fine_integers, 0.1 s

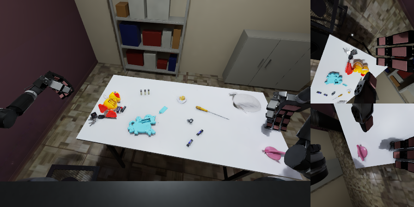R 496 -651 99, 21 59 -78, -35 -70 -62, 103, tips -35 86 166, 26 191 211, 23 220 190, 26 242 161. L 643 480 200, 65 -75 -3, -50 -46 73, 50, tips -24 -98 157, -28 -149 164, -33 -170 139, -32 -188 111. Base. Camera 111 2 738, 64 0 -77, 0 -100 0
49599,-65110,9932,-24114,5334,-1076,10276,-3522,8594,16580,2613,19076,21127,2252,21989,18966,2625,24204,16108,64302,47997,20015,17261,-264,11117,5020,-2374,-9816,15741,-2764,-14924,16356,-3349,-17019,13917,-3208,-18802,11116,0,0,0

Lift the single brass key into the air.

49161,-66174,9907,-24241,4202,-654,10225,-3521,8592,16588,2662,19073,21122,2171,21949,18937,2606,24196,16103,64306,47991,20015,17268,-277,11110,4939,-2415,-9795,15765,-2766,-14918,16351,-3315,-17011,13907,-3170,-18783,11096,-3,-7,-6
